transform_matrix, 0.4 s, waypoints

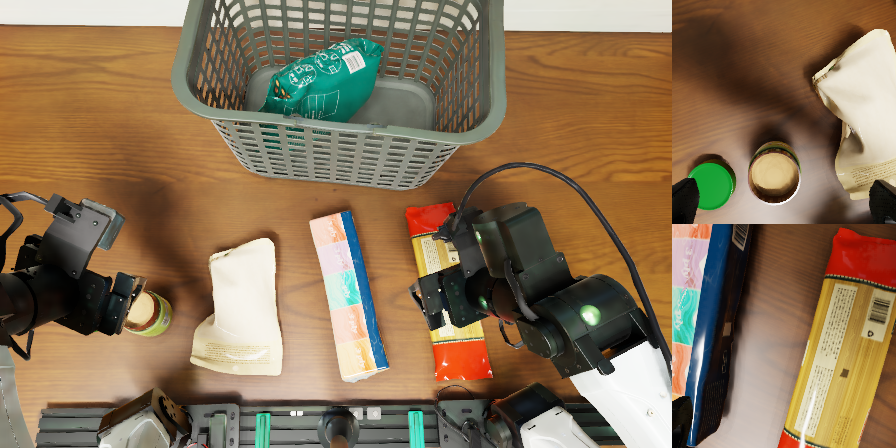R 195 -150 161, 33 22 -92, 36 -93 -9, 100. L 194 287 223, 42 -19 -89, -40 -92 1, 82. Camera 61 29 788, 33 -4 -94, -2 -100 3
right matrix: 0.871 0.364 0.331 0.195 0.303 -0.926 0.224 -0.150 0.388 -0.095 -0.917 0.161; gripper: 0.100
left matrix: 0.816 -0.401 0.417 0.194 -0.353 -0.916 -0.190 0.287 0.458 0.008 -0.889 0.223; gripper: 0.082

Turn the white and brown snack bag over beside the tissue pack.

right matrix: 0.795 0.444 0.414 0.199 0.393 -0.896 0.206 -0.165 0.463 -0.001 -0.886 0.226
left matrix: 0.819 -0.393 0.419 0.194 -0.346 -0.920 -0.186 0.286 0.458 0.007 -0.889 0.222; gripper: 0.083
